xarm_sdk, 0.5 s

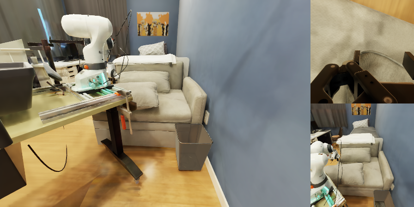R 452 630 542, 23 33 -92, 52 75 40, 67. Camera -335 -829 991, 67 63 -40, 68 -73 0
arm.set_servo_cartesian([451.7, 630.4, 541.8, 156.3, 0.0, 145.1])
arm.set_gripper_position(633)

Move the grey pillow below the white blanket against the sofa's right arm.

arm.set_servo_cartesian([455.0, 638.3, 509.0, 156.0, -0.1, 144.7])
arm.set_gripper_position(626)
